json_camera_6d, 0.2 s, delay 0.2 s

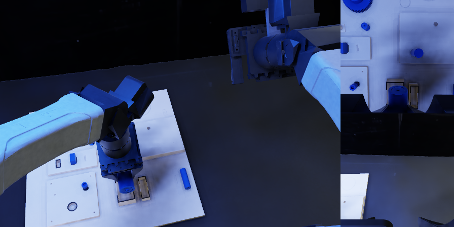R 168 -79 698, -15 -14 98, 98 -15 13, 74. L -99 134 724, -5 39 92, 97 -19 13, 29. Camera 725, 0 -62 -78
{"right": {"position": [0.168, -0.079, 0.698], "rotation": [-0.132, -0.978, -0.164, 0.980, -0.153, 0.126], "gripper": 0.074}, "left": {"position": [-0.099, 0.134, 0.724], "rotation": [-0.222, -0.903, 0.369, 0.974, -0.186, 0.130], "gripper": 0.029}}

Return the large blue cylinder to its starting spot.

{"right": {"position": [0.167, -0.079, 0.698], "rotation": [-0.132, -0.978, -0.162, 0.980, -0.154, 0.127], "gripper": 0.074}, "left": {"position": [-0.055, 0.122, 0.716], "rotation": [-0.219, -0.897, 0.383, 0.974, -0.179, 0.139], "gripper": 0.000}}
